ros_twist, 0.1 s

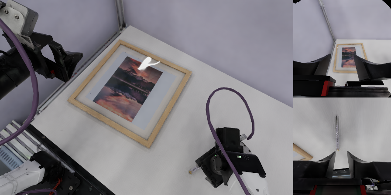R 310 -134 62, 18 -2 -98, -37 -93 -5, 44. L 282 339 410, 98 12 -16, 11 -99 -10, 88. Camera 137 -6 756, 37 26 -89, 57 -82 0

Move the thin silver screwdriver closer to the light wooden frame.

right_twist: {linear: {x: 0.000, y: 0.000, z: 0.000}, angular: {x: 0.00, y: 0.00, z: 0.00}}
right_gripper: {position: 0.044}
left_twist: {linear: {x: 0.000, y: 0.000, z: 0.000}, angular: {x: 0.00, y: 0.00, z: 0.00}}
left_gripper: {position: 0.088}
